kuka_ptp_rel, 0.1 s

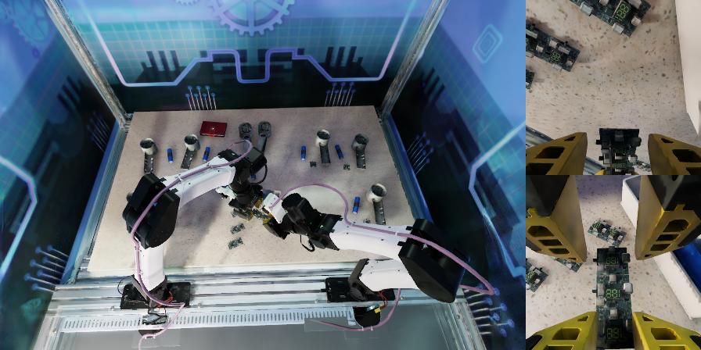R joints 50 73 27 5 -3 -3, 210 -39 74, 43 61 -67, 82 -58 0, 24. L joints -43 112 85 -59 17 -101, 240 10 73, -17 -25 -95, 83 -56 0, 43. Camera -147 -8 901, 54 -2 -84, -3 -100 0

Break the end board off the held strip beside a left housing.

R: GRIP(14.2)
L: PTP_REL {A1 0.00, A2 0.06, A3 0.15, A4 -0.10, A5 0.00, A6 0.00}
L: GRIP(41.7)
